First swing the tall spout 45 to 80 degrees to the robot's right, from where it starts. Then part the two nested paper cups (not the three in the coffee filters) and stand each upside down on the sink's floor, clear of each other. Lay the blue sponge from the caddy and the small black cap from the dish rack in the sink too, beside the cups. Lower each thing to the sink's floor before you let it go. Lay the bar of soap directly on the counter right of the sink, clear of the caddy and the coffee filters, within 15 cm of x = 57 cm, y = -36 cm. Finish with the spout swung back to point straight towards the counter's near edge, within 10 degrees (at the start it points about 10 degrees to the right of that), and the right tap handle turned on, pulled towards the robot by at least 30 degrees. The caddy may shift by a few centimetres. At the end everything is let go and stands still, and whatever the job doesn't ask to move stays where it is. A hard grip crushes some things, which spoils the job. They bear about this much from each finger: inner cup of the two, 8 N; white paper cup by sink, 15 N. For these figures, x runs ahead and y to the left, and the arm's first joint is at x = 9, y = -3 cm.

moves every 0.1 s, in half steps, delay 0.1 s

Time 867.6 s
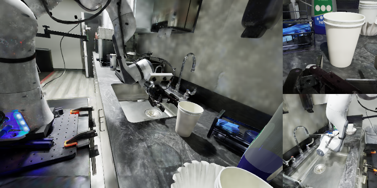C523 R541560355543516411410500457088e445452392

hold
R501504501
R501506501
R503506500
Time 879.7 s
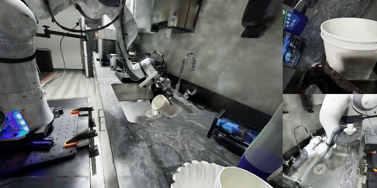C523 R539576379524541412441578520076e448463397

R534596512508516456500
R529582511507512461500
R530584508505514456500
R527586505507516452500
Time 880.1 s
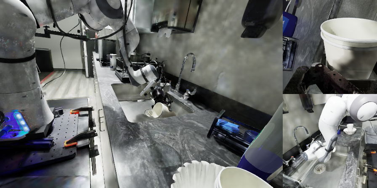C523 R542585380524542412454584528076e450472399

R524584505508518448500
R521582502508520445500
R518568499507520444500
R514554497508520442500
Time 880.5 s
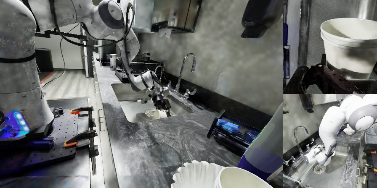C523 R544595381524542413476590537076e452481401

R511538497508520442500
R507524499508520442500
R500512500507520444500
R492504500507518444500
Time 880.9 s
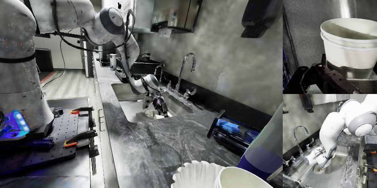C523 R545599381523543413504589545076e452486401

R483500500506518442500
R477496497506518442500
R470492492503518442500
R466486491500518442500
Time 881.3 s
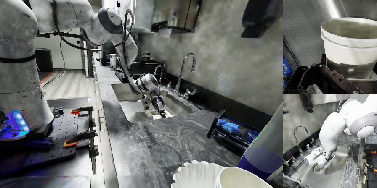C523 R544598382523543413531582548076e449486403

R463482491500518442500
R463478491499516441500
R459476492499516441500
R456474492499518441500
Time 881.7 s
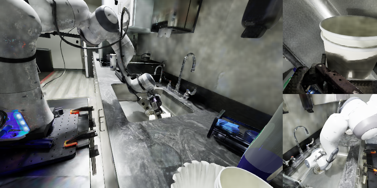C523 R540596382525539411555569546076e444486406

R454474492499518441500
R451470492499518441500
R451468492499518441500
R448466492497518439500
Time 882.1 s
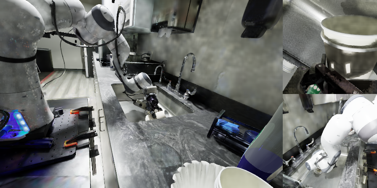C523 R534594383526536410575551542076e438485410

R448462495497516439500
R448460495496516438500
R451458495496516438500
R453456498493514438500
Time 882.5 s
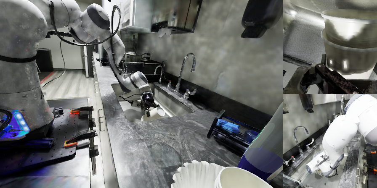C523 R527591384526532409589528536076e431485412

R458450499489510445500
R462444501484508449500
R465436503478504460500
R469428508474502470500
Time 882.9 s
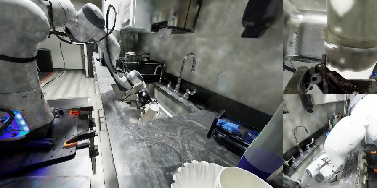C523 R521586386527525407595508529076e424485415

R474416511475500477500
R480408514475498480500
R491400514479496481500
R500396514481496485500
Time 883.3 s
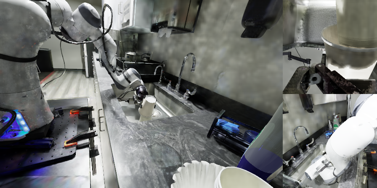C523 R517576388526515405596503527076e419484416

R531412512488492490500
R561430508492488494500
R559450504494488494500
R575472503497486497500
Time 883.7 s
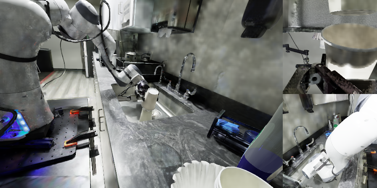C523 R521566390529511405596501529076e418482416

R589490506501484499500
R602496511501484499500
R587496510501486499500
R593498513500484497500
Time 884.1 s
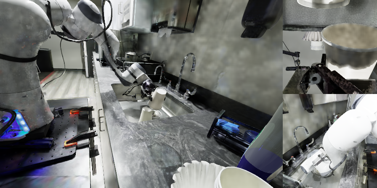C523 R531565389533514407594501533076e422482415

R597502515500482497500
R606504518500480497500
R587504516497484497500
R580524512500484500500
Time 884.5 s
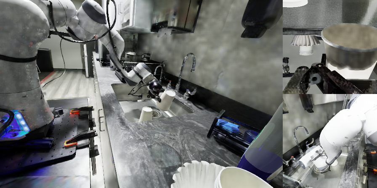C523 R544566390537520409593500538076e429483413

R576544510504484502500
R566550511504484502500
R548568507507488502500
R532584505510492504500
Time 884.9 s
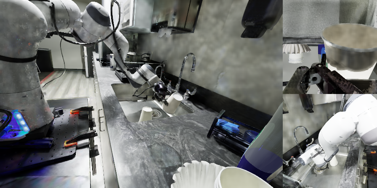C523 R553571389540525412591500542076e435485411

R521598505513494507500
R514582506510494504500
R510584504511496503500
R508590503513496505500
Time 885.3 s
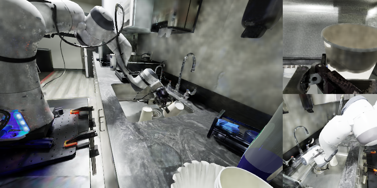C523 R556583388541534415590501543076e439489409

R507590504513496505500
R507586504510496502500
R506580506506496500500
R501568513
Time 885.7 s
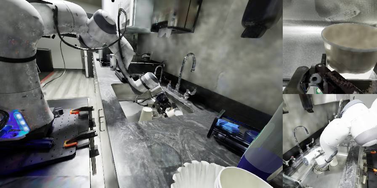C523 R556594388539541418590501544076e442492408

R497558520
R491544534
R482542542
R476540545e501536499
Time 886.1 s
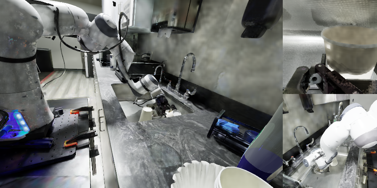C523 R557598390540543419589501545076e444495407

R472536543e501534499
R477530533496500496500
R481524526494500494500
R487518518493500493500
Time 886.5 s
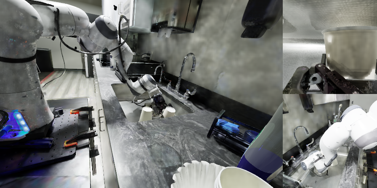C523 R553601397540545420589501545076e443496407

R488516514493500493500
R488514514493500493500
R488514511493500493500
R488512511493500493500
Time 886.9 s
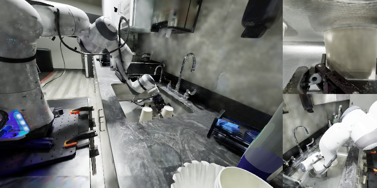C523 R552601400540545420589501545076e443497407

R487512510492500494500
R489512505490500493500e506522494
R490512501490500493500e506522494
R493512498493500493500
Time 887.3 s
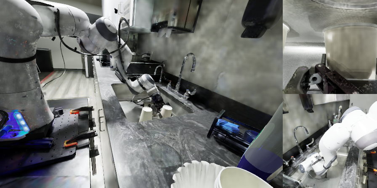C523 R551602402540545420589501545076e443497407

R496510496493500493500
R494510494493500493500
R493508496493500493500
R494508497494500494500
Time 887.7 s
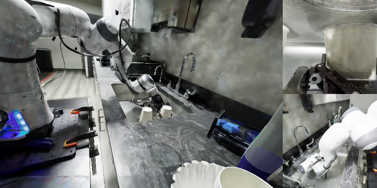C523 R551602402540544420589500545076e444498407

R497508497
R497508497
R499508499
R499508499
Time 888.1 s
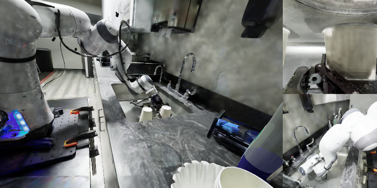C523 R551602402541541419590499545076e444499407

R499506499
R499506499
R499506499
R499506499
R500506500500500503512
R500504500500500503512
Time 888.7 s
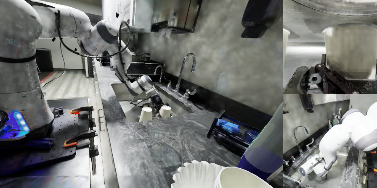C523 R551602402541541418590499545077e444500407

R500502500501500501510
R504494504
R505476509
R505462509
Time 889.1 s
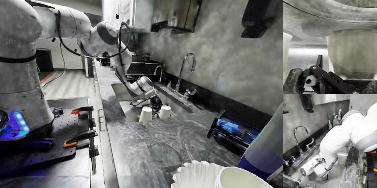C523 R550604401541540418589500545088e444500407

R501428510
R497396508
R490358510
R481330509
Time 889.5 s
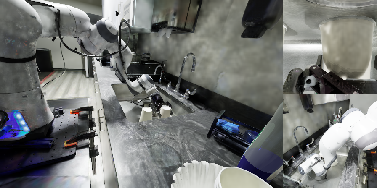C523 R552598403542541419589498545088e443496407

R476326501494496508500
R469332491493494513500
R471360467485488522487
R474386450481484529487
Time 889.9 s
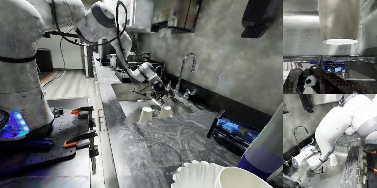C523 R553576406543541419588499547087e440482408

R482412435475478535489
R489430428475472538500
R495440425475468540500e479396470
R495442425475466543500
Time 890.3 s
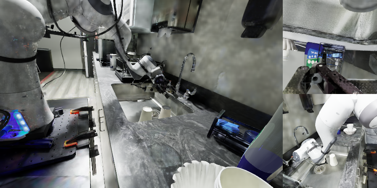C523 R554564399546536419582518554074e437470407

R493442426476466545500
R492442428479466548500
R492442428479468548500
R490444429479468548500
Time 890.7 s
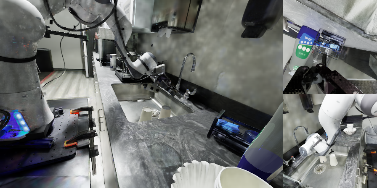C523 R557557389552533421567541562074e437461403

R490446429479468548500
R492450430476466548500
R495458428476468548500
R497464428476468548500
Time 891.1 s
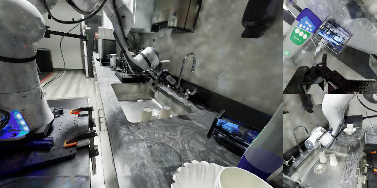C523 R559550380557533425548562563074e436452398

R503474428475468546500
R509482425474468545500
R512488425475468543500
R513490427474468542500
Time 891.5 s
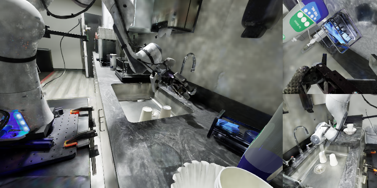C523 R563547370562533428525578557074e437446393

R514490428472470543500
R514488428472470543500
R514488434475470540500
R510488441478474538500
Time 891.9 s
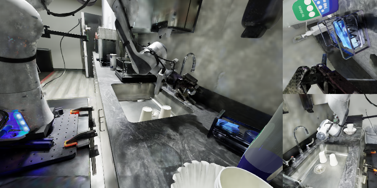C523 R568546359566532432502589545074e440445390

R505490451481478532500
R495490469490484524500
R493492476491486520500
R491492479493488518500
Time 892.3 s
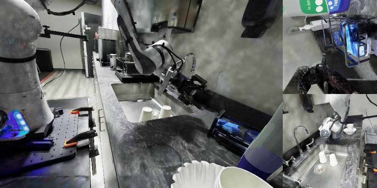C523 R572546352568533435487593534074e443444387

R491492479494488517500
R492492477495490518500
R493492476497490517500
R493490476497490517500
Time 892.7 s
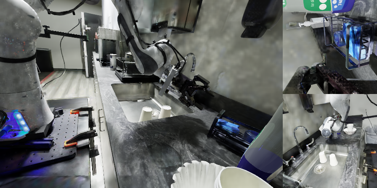C523 R573545350570534436480594528074e444444387

R493490476495490515500
R491490481498492513500
R489492488500494511500
R486492494503496509500
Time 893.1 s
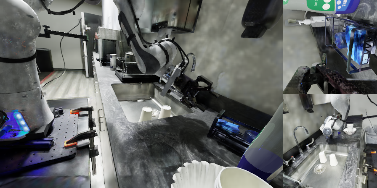C523 R574545347570534438476594524074e444444386

R486492497504498507500
R486492497504498507500
R486492497504498507500
R485492495504498507500
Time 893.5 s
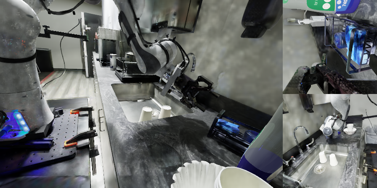C523 R574545347570535438474594524074e444443385

R486492494
R490494496
R493498498
hold
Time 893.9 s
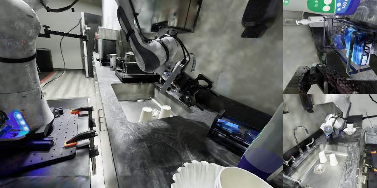C523 R572544347570538439471592525074e444440383

hold
R503502503
R504502504
R504502504
R504502504
R504502502
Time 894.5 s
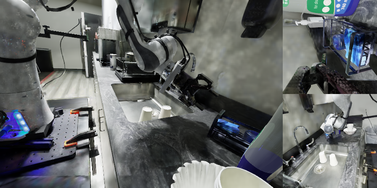C523 R572544346569539439471592526074e443440382

R504502502
R506502500
R506500500
R506500500
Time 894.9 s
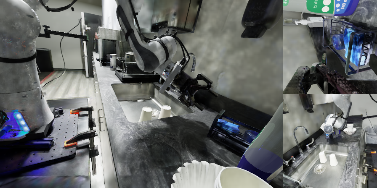C523 R572544347570539439471592525074e443440383

R504498502
hold
hold
hold
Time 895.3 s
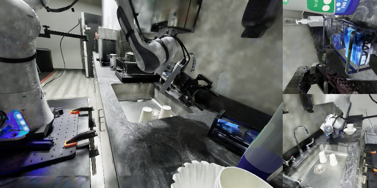C523 R572544347570538439471592525074e444441383

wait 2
R518508475
R535516453500498497500
R536518451
R547526444
R551530449
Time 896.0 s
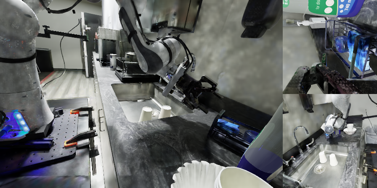C523 R575545342570536439472593524074e446443383

R553530455501494501500
R549530462503494503500
R543524470503494503500
R537520475504496502500
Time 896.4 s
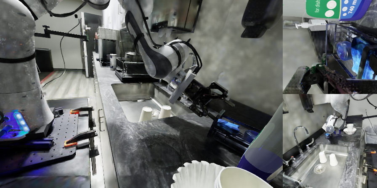C523 R581548334570536439472593523074e452448383

R532514481
R526514486
R523514489
R521514488
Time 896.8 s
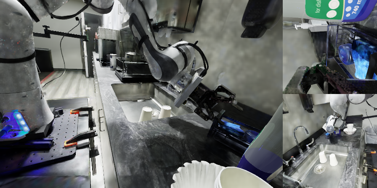C523 R585549331570536439472593523074e455451382

R521514488
R520514486
R516514490
R513512496
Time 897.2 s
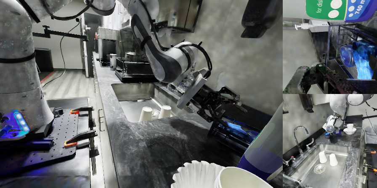C523 R587549329571536439472593523074e457452381

R508512500
R507512502
R504512502
R504512502
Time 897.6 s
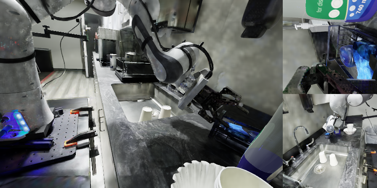C523 R588549329571536439472593523074e458453381

R503510500
R503506500
hold
hold
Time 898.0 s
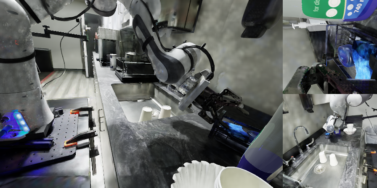C523 R589551329571538441471593525074e458453380

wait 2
R493496504
R488494508
R473486523
R458478540
R438466557
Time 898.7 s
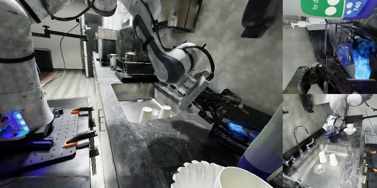C523 R589551330571538441471592525074e458452380

R419456563501504499500
R427460542
R427462528507512499500
R430462514516518499500
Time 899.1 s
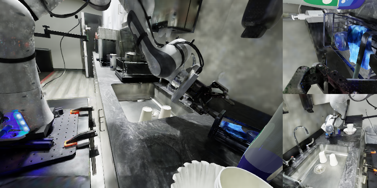C523 R583548341573539444471592526074e452447382

R442462500526526498500
R449462490534530498500
R458464485538530499500
R459470484542530501500
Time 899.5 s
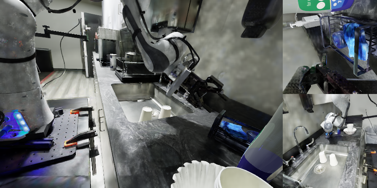C523 R579544344569545443478588542074e448441380

R464476485545530501500
R465480486547530502500
R466484491548528504500
R466484494549526503500
